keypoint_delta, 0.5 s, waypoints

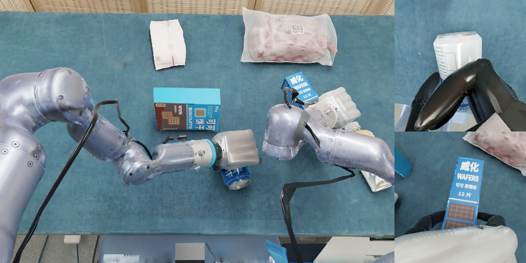R 296 733 442, -28 86 42, 83 -1 56, 46, tips -5 90 122, -18 129 142, -25 76 98, -38 82 79, -53 78 68. L 105 797 328, 0 100 -1, 98 0 20, 64, tips 4 83 130, 18 137 142, 25 80 93, 39 85 77, 54 82 65. Camera 854, 2 89 46, 100 -2 0

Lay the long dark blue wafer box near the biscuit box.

R500500500538500525462501475t500500500i500500500 L517504500455499491547500514t500500500i500500500
